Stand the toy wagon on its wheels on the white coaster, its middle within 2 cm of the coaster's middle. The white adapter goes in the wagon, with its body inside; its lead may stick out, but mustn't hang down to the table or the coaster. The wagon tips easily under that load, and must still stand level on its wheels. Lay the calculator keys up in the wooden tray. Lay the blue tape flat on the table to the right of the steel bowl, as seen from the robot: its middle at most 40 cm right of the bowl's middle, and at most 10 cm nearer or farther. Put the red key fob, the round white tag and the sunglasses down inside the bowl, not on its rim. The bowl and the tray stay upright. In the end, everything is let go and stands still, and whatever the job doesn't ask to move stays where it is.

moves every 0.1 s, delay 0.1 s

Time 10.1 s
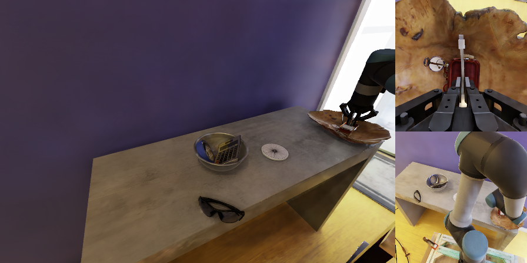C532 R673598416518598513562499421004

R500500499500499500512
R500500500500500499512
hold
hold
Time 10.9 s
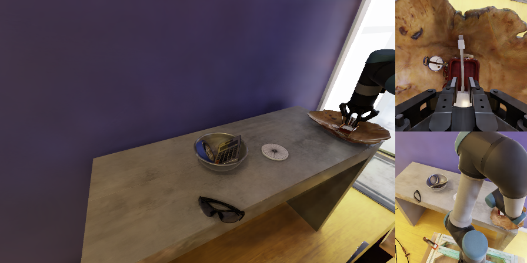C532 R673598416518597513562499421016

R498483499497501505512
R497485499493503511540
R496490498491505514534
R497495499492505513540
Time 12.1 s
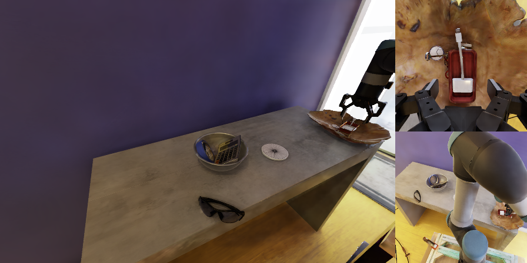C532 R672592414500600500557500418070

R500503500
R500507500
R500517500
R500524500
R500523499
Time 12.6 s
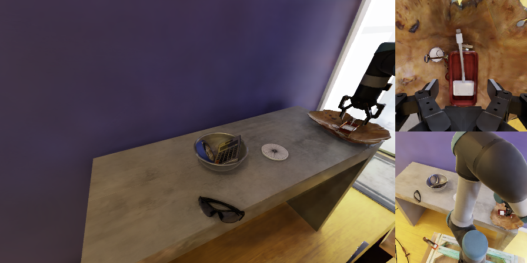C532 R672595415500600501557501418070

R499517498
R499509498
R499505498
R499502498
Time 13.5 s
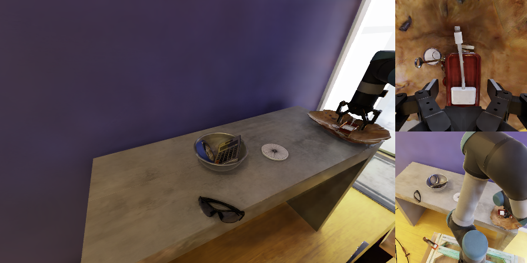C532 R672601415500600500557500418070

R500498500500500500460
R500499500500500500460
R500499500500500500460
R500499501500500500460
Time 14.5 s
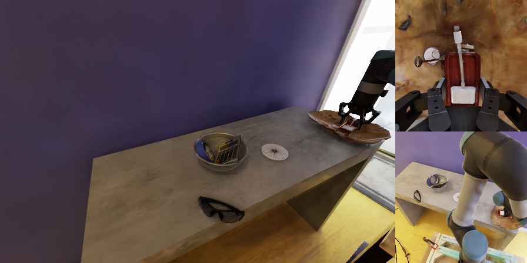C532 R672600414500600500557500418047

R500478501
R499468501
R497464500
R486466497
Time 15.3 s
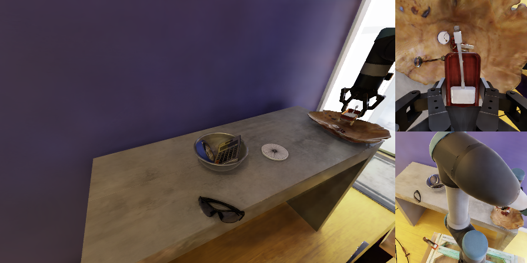C532 R661582411500600500557500418047

R446499483
R445500482
R446500482
R446500483
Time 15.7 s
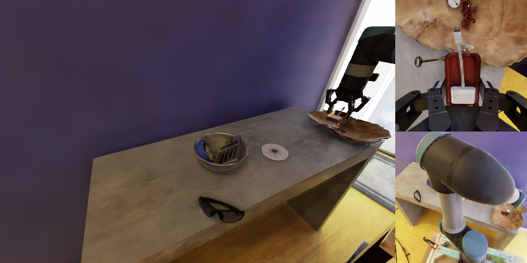C532 R642582405500600500557500418047

R446501483
R446500483
R446500483
R445500483
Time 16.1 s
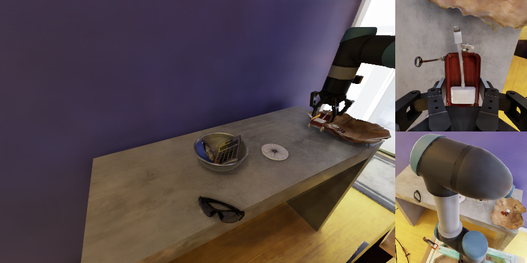C532 R622582398500600500557500418047

R445501483
R446500483
R446500484
R446501484
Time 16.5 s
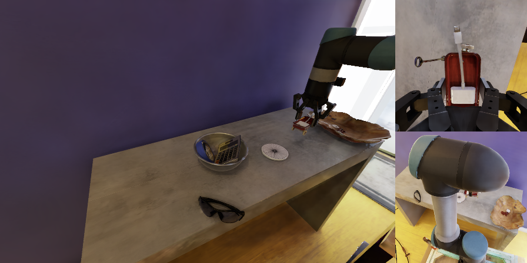C532 R601582392500600500557500418047

R445502483
R449506484
R452510485
R470519491
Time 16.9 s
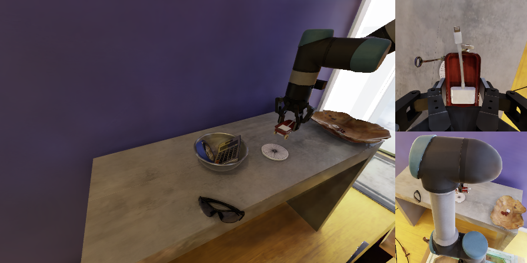C532 R582583386500600500557500418047

R485524496
R498520500
R499513500
R500506499
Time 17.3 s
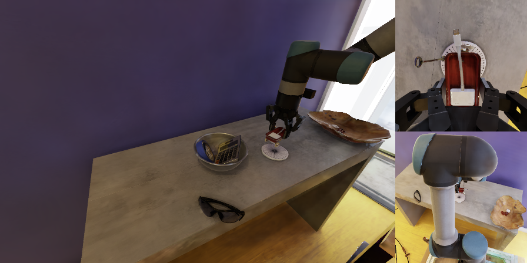C532 R576589384499600500557500418047

R501504499
R501502499
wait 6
R500502500
R500504500
R500512500
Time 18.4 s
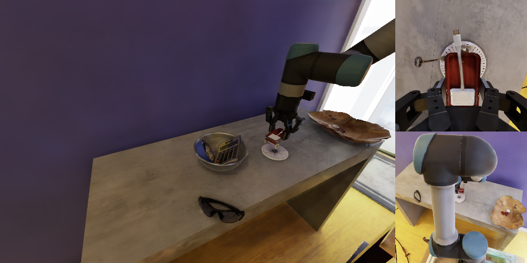C532 R576591384500600500557500418047

R501518500
R501522500
R501521500
R500517500
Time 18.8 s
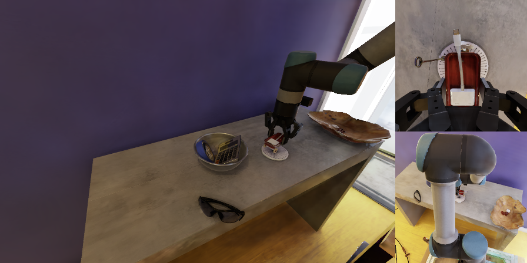C532 R576597384500600500557500418047

R501513500
R500507500
R501505500
R500502500
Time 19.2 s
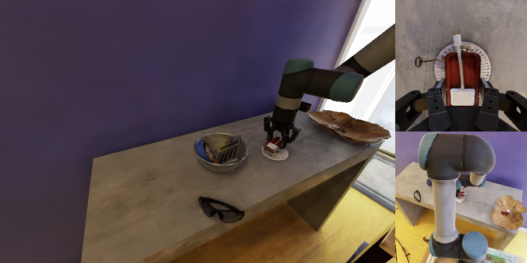C532 R576601384500600500557500418047

hold
hold
hold
R500500501500500500520
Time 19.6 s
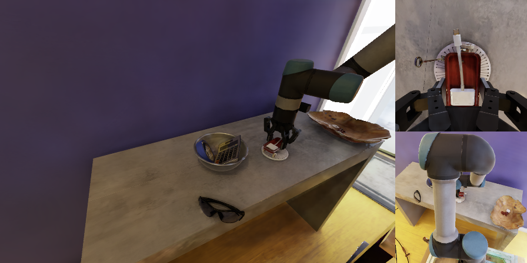C532 R576602384500600500557500418047

R500500501500500500520
R500500501500500500520
R499499501500500500515
R500499501
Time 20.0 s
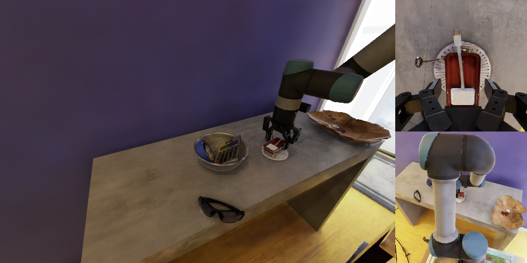C532 R576602384500600500557500418065

R500499500
hold
R500496500
R500492500
R500476500
R499462500
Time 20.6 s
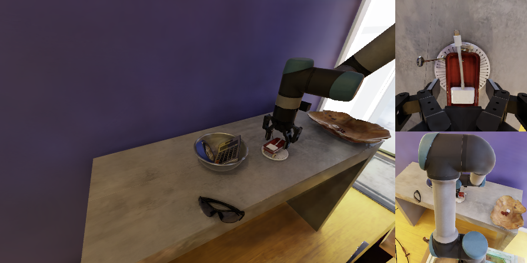C532 R577600384500600500557500418066

R498441501
R498432500
R483431495500493500500
R468438488500487500500
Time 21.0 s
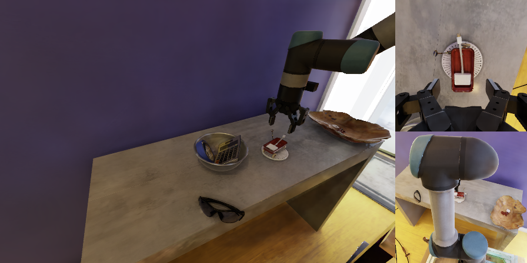C532 R576580384500600499558499418066

R446461480500475500490
R437480475501469501490
R429496472501465501484
R429498472500466500493
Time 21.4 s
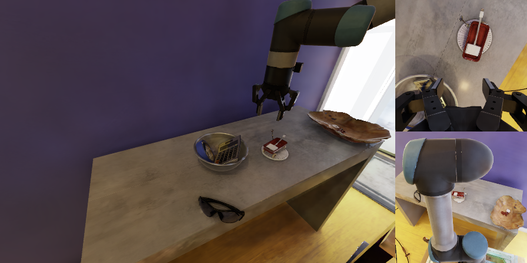C532 R557567377500600500580500440057

R430499473500467500488
R431500473500467500494
R441500476500472500491
R449501479500476500500
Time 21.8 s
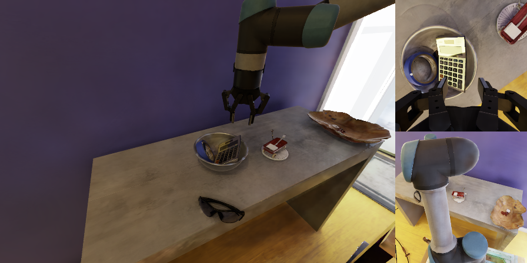C532 R532566367500600500598500478044

R469500487500485500500
R481500492500490500500
R494500497500497499500
R497501498
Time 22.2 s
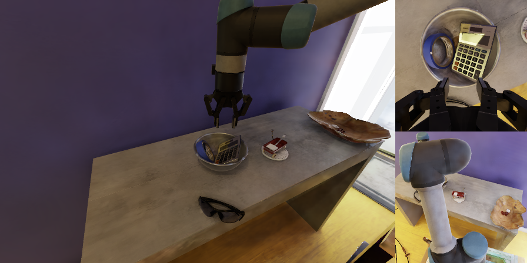C532 R521566363500600500600500497041

hold
hold
hold
R499502500499499503500
R499503501500499505500
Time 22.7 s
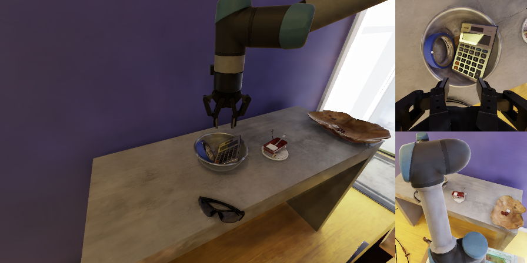C532 R520567363500600500600500497041

R497509504500499514500
R496513507500500522500
R494518512500499534493
R493520514500499539493
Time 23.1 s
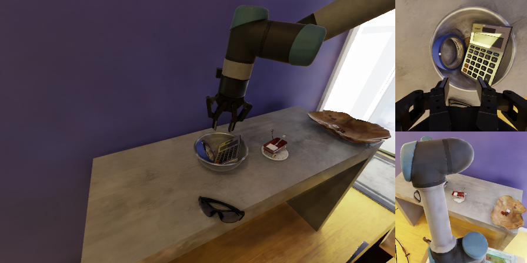C532 R518571365480598500598520498041

R493522515500498543490
R493523515500498543500
R492522512500498540494
R491520510500499536500
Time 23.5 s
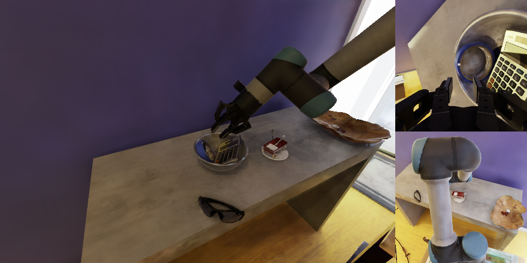C532 R515579370432574500574568500031

R484522506499499521500
R478525505499500509500
R473522502
R475518501
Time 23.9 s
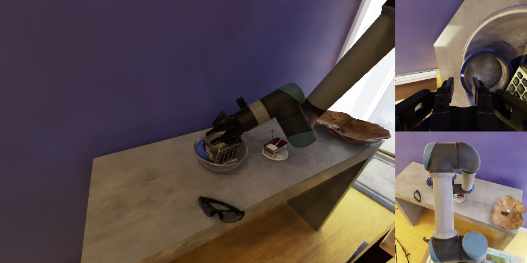C532 R509587373416554499554584501028

R479513499
R483511500
R489507499
R493505500
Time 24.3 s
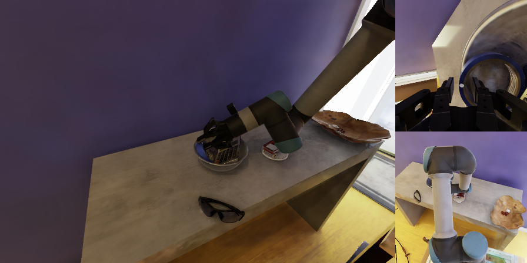C532 R501592373416554499554584501028

R497502500
R498502500
hold
hold
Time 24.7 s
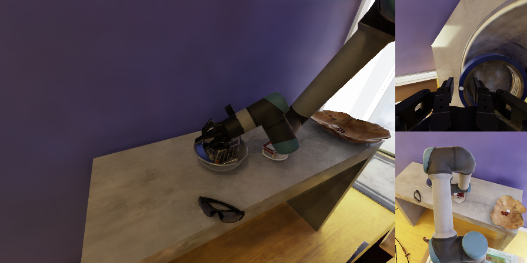C532 R500593373416554499554584500028

R500500500500500500472
R500500500500500500472
R500500500500500500473
R500500500500500500487
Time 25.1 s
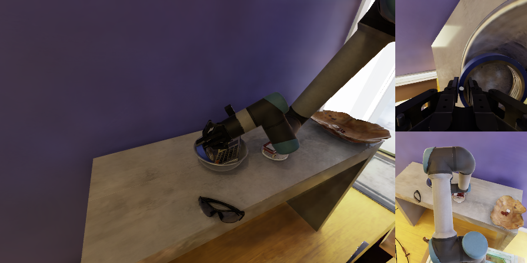C532 R500593373416554499554584501013

R500500500500500499488
R500500500500500499488
R500500500500500500488
hold
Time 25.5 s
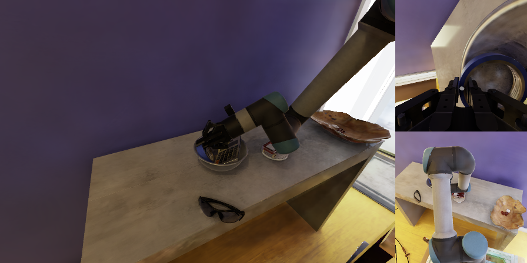C532 R500593373416554499554584500012

hold
R500498500
R500494500
R500485500
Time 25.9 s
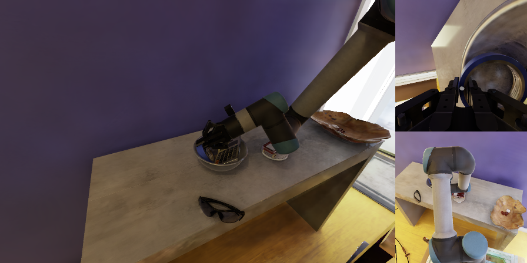C532 R500592373416554499554584500012

R501478500
R501467500
R501460500
R503450502
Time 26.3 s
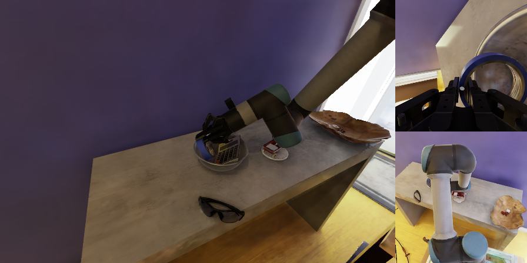C532 R500584373416554499554584500011

R505445504
R524462519501500486490
R540483532501500472490
R555501543501500463490
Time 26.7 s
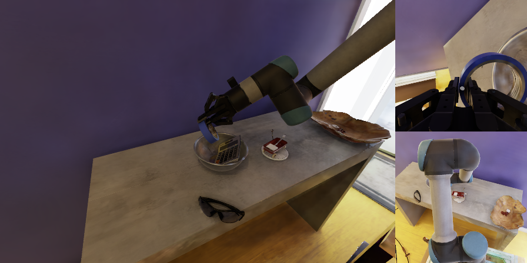C532 R505570376422563499563578500011

R556505545501500464490
R558507547501500464490
R558507548501499464490
R555512546501500462490
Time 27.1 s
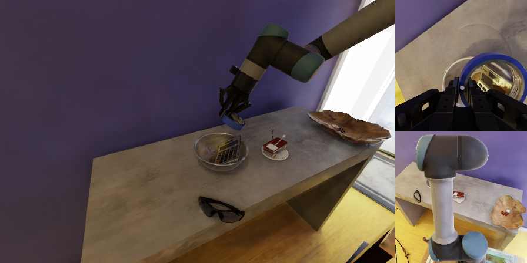C532 R526573392460592499592540501011

R552517544502500460490
R537536532502500474490
R524550522501499489490
R509554509
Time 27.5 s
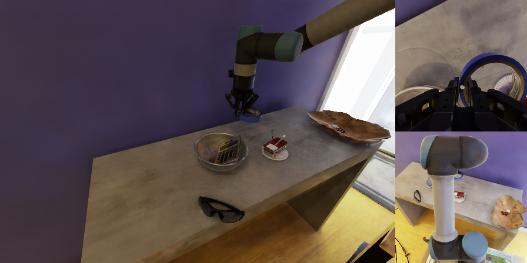C532 R543582406501600500600499501011

R503547504
R500531500
R500519500
R500506500
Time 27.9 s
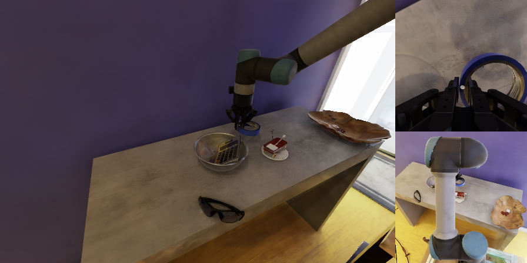C532 R544597408501600500600499502011

R501504499
R501501499
hold
hold
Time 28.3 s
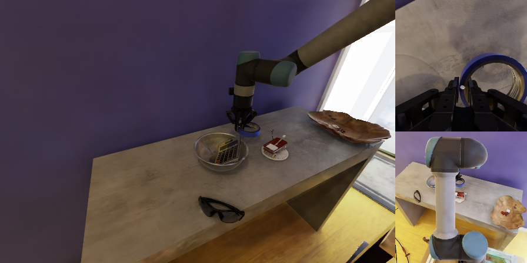C532 R545598408501600500600499502011

hold
R500503500
R500507500
R500517500
R500525500
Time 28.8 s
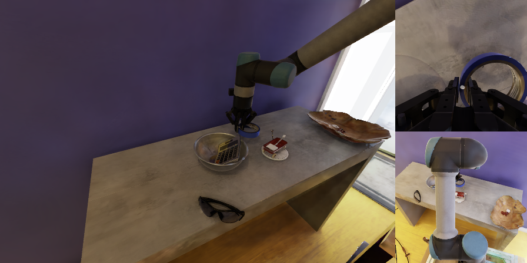C532 R544600408501600500600499502011

R500526499
R501523499
R501515499
R501510499
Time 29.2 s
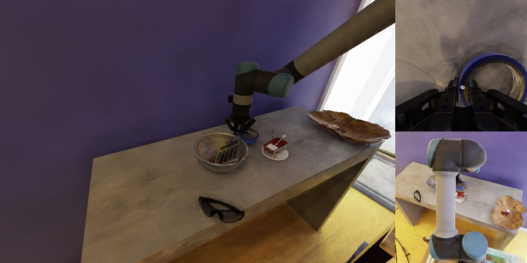C532 R544608408501600500600499502011

R500505499
R500503499
R501502499
hold
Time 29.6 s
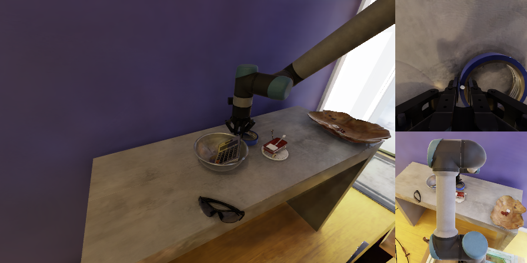C532 R544609408501600500600499502011

R500501500500500500519
R500500500500500500519
R500500500500500500519
R500500500500500500511
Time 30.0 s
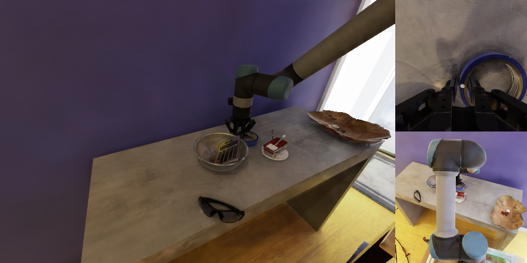C532 R545610408501600500600499502024

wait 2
R500496500
R500492500
R500476500
R499462501
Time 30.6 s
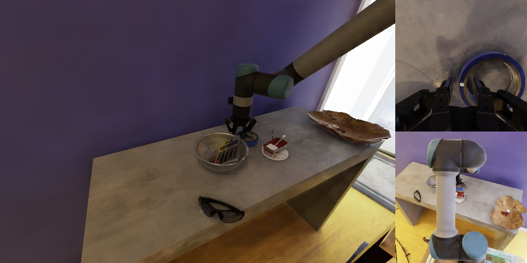C532 R545608407501600500600499502030

R509445503500498500500
R519439504
R544454507500489500500
R562474508500482501500
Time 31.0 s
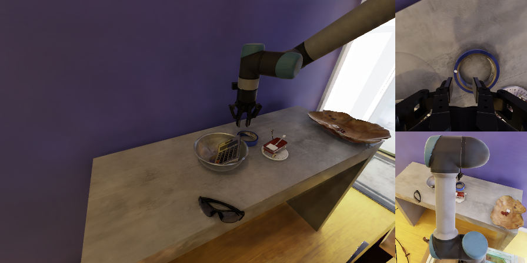C532 R550590408501600499600499505030

R575492510500478500505
R575495510500480501505
R574499510501481500507
R575500510500480500500
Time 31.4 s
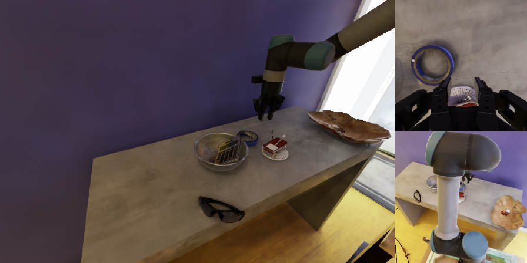C532 R576586411501600499596499530035

R575500510500480500500
R576499510500480500500
R576499510501480501500
R575500510500480500500
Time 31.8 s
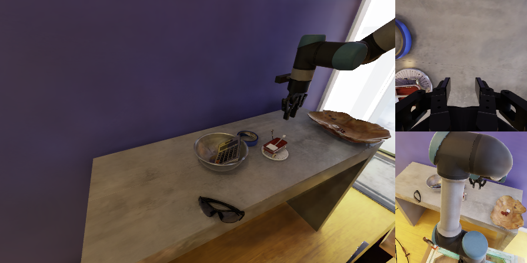C532 R603587415501600500585500553037

R575500510500481500506
R575500509500481500506
R576500509500481500508
R576500509500480500500
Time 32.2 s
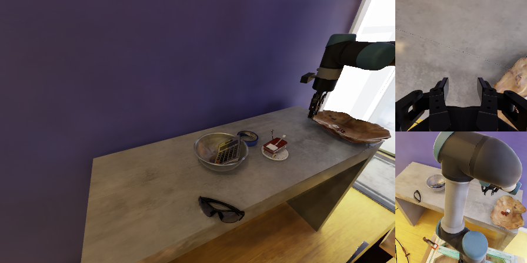C532 R631587418501600500569500572043

R575500509500480500500
R575500509500480500500
R574500509500481500500
R573501509500481500500
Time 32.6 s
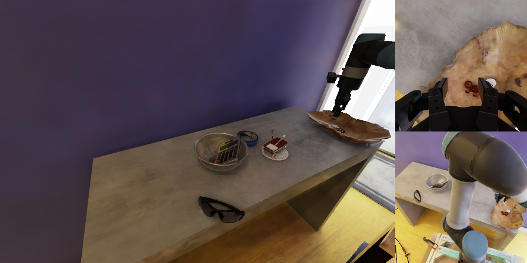C532 R658587422500600500549500587045

R563501507500484500505
R553501506500486500505
R534500503500492500505
R521499503500495500500
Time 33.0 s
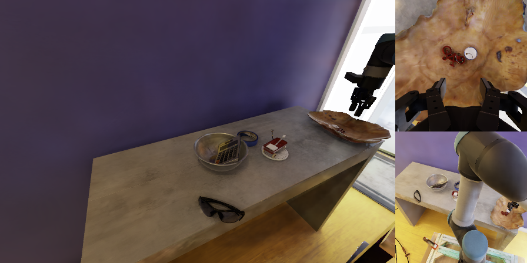C532 R680588424500600500530500595050

R507499501
R503499501
hold
hold
